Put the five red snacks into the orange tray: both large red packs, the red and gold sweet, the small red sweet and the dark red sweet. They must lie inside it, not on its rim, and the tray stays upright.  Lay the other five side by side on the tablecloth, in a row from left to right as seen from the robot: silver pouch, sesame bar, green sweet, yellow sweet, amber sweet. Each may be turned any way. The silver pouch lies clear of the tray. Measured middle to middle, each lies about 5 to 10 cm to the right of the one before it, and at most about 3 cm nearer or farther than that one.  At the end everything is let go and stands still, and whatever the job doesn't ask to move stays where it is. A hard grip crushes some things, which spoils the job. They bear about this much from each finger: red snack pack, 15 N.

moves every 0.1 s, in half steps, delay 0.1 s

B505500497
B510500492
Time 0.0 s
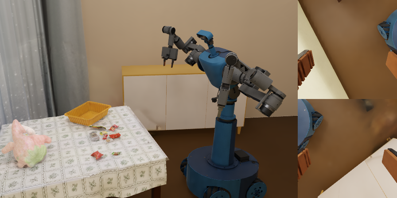C520 R540650847490599496419494558068 L593658605487599499529505595068 E500538

B515500488
B518500487
B519500486
B519500486
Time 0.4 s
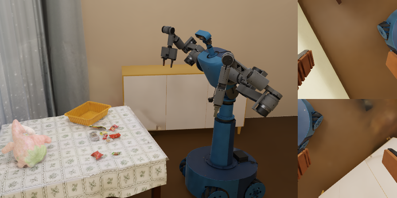C520 R538650848490599496420494560068 L587658605487599499531505595068 E500538

B519500486
B519500485
B519499485
B519499485
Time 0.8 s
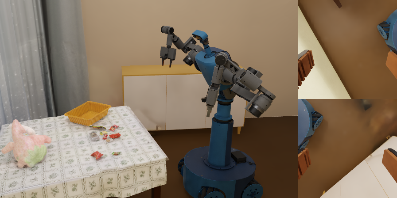C520 R537650850490599496422494562068 L578658606487599499534505594068 E500538

B519499485
B519499486
B519499486
B519499486
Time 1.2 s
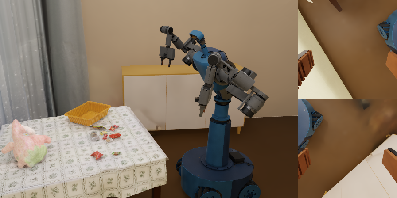C520 R535650852489599496424494565068 L569658607487599500537505593068 E500538

B519499485
B519499485
B519499485
B519499485
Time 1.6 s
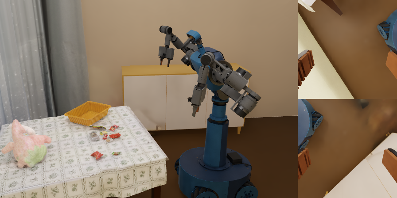C520 R533650854489599497426494567068 L560658608487599500539505592068 E500538

B519499485
B519499486
B519499486
B519499486
